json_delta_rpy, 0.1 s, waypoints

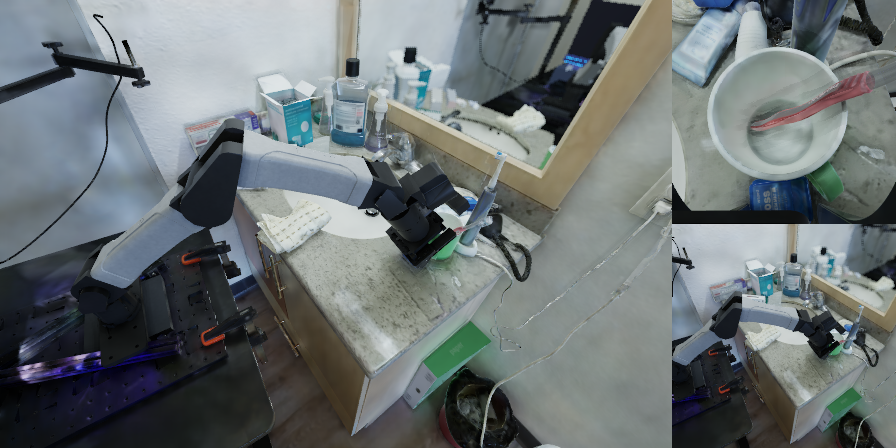R 567 -180 17, 60 -4 -80, -7 -100 0, 59. Camera 205 -445 518, 37 61 -70, 86 -51 1

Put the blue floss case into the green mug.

{"arm": {"position": {"x": 0.9, "y": 1.1, "z": -2.0}, "rotation": {"roll": 0.1, "pitch": -0.3, "yaw": 0.4}, "grip": 0.66}}
